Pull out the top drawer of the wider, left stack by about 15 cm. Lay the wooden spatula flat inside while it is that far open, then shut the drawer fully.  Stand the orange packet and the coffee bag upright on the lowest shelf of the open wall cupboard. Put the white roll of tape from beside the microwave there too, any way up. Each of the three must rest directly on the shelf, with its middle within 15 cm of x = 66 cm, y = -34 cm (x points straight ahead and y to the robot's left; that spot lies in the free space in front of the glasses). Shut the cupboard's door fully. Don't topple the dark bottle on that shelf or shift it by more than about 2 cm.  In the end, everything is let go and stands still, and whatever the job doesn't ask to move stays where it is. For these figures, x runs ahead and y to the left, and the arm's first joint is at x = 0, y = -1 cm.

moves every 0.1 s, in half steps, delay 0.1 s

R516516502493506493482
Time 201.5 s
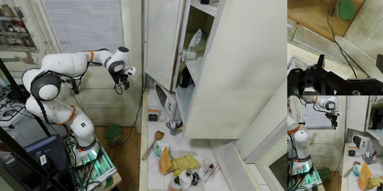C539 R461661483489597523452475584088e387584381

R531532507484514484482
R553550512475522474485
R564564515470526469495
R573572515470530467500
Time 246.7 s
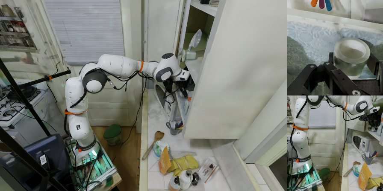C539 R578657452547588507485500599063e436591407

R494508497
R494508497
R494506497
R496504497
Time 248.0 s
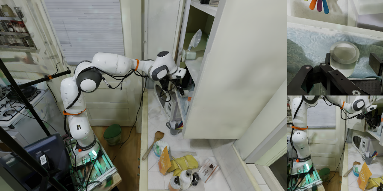C539 R571653453548588509483499599068e429587404

R418466492
R416472482497512504500
R411476473495518503500
R414480469493522503500
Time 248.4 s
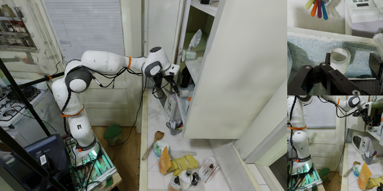C539 R560647452548588508485499599068e419584400

R430498455490532503500
R448516442488544502500
R466532430486552502500
R481542424486556500500
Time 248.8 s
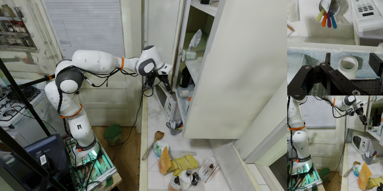C539 R550646446547588497500503600068e412582396

R487542421486558500500
R491540420486558500500
R493536420484558500500
R497536423484558500500
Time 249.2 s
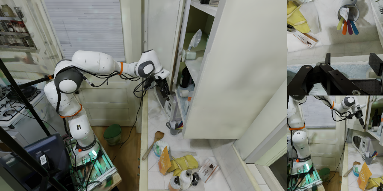C539 R547654435543588480526510596068e411582396

R499542423484558498500
R501546423482558497500
R501550421482558495500
R502552419482558495500
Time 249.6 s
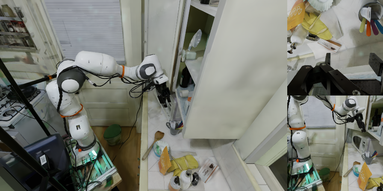C539 R544661423535586463551516585068e414583397

R506536442486542496500
R506536442486540496500
R503540438485542494500
R504534444485538494500
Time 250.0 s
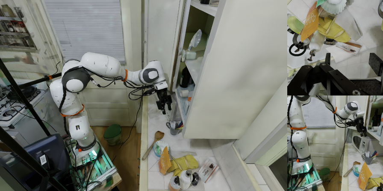C539 R543668414528584453566520573068e418583399

R505542438485540494500
R504546434485542494500
R503544436485538494500
R504548432485538494500
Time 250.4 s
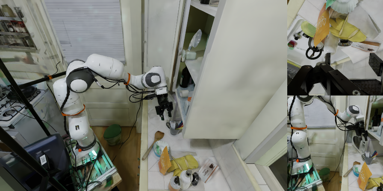C539 R541676405518580443579522557068e422585401

R502552430483540491500
R502550430483538491500
R502554428483538491500
R502556428483538491500
